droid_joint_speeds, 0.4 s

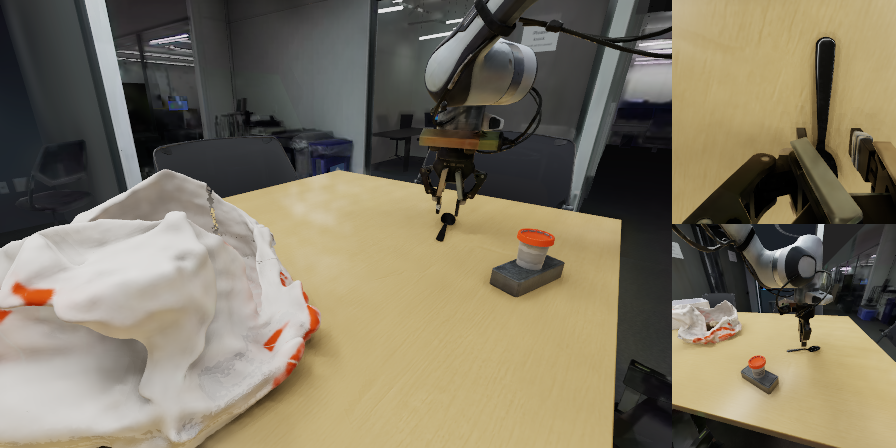R joints -1 24 -7 -110 2 134 43, 622 -78 51, 0 0 -100, 78 62 0, 36. Camera 104 450 281, 84 -41 -36, -43 -90 1

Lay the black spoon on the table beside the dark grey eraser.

[0.00, 0.11, 0.01, -0.01, 0.02, 0.12, -0.01, 0.58]
